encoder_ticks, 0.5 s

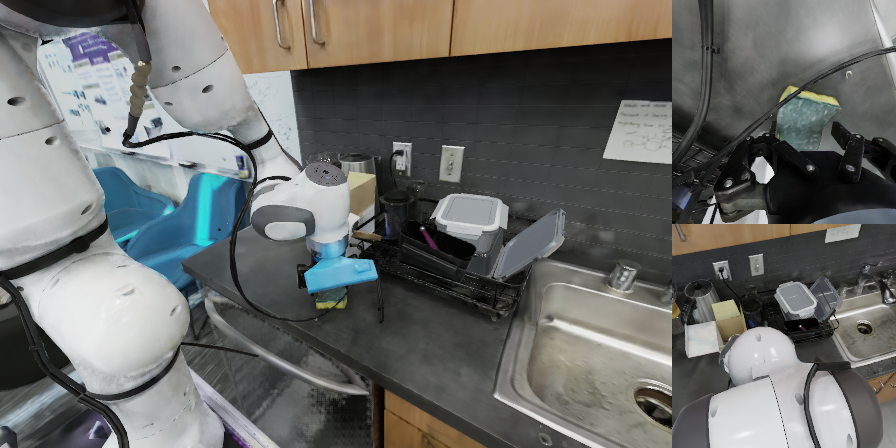R joints 2 -5 -6 -161 48 162 -97, 396 -26 20, 20 22 -96, -73 69 0, 82. Camera -64 -407 504, 71 53 -45, 57 -82 -7
2072,1995,1979,214,2599,3893,948,82

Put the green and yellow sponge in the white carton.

2077,2013,1977,231,2619,3893,928,42
